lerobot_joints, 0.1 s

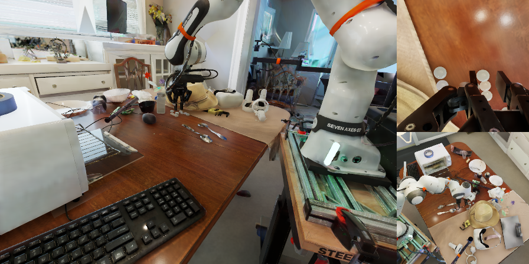R joints -6 40 -15 -103 16 142 10, 613 -225 53, 0 0 -100, 65 76 0, 30. Camera 248 651 356, 25 -87 -42, -95 -31 8
{"j1.pos": -6.1, "j2.pos": 39.6, "j3.pos": -15.1, "j4.pos": -102.7, "j5.pos": 15.9, "j6.pos": 141.5, "j7.pos": 9.9, "grip.pos": 34}

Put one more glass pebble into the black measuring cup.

{"j1.pos": -6.1, "j2.pos": 40.0, "j3.pos": -15.1, "j4.pos": -102.4, "j5.pos": 15.7, "j6.pos": 141.4, "j7.pos": 10.1, "grip.pos": 34}
